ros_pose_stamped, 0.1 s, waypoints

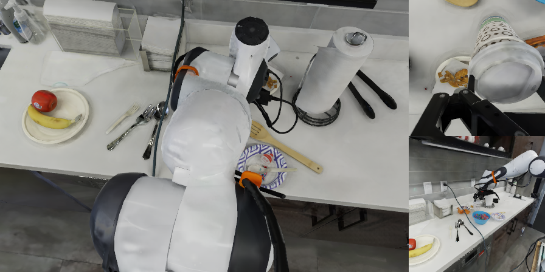R 736 -175 149, 33 -6 -94, 19 98 0, 76. Camera 162 -67 915, 45 1 -89, 2 -100 0
pose: {position: {x: 0.7363, y: -0.1750, z: 0.1492}, orientation: {x: 0.096, y: 0.981, z: -0.016, w: 0.167}}
gripper: {position: 0.0759}

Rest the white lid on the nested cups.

pose: {position: {x: 0.7405, y: -0.1763, z: 0.1477}, orientation: {x: 0.098, y: 0.980, z: -0.017, w: 0.170}}
gripper: {position: 0.0367}
